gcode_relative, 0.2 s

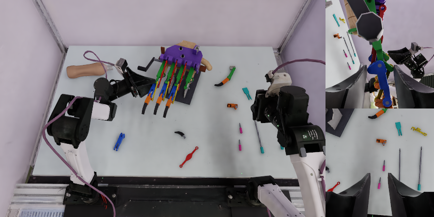R 242 -283 269, 83 7 -55, 9 -100 0, 28. L 382 79 209, 43 -89 14, -18 7 98, 43. Camera -174 18 958, 51 2 -86, 2 -100 -1

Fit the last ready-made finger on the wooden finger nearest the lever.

T1 G91 G1 X0.0 Y0.0 Z0.0 A0.0 B0.0 C0.0 S28.2
T2 G91 G1 X0.8 Y-1.8 Z0.1 A0.1 B0.6 C-0.3 S0.0
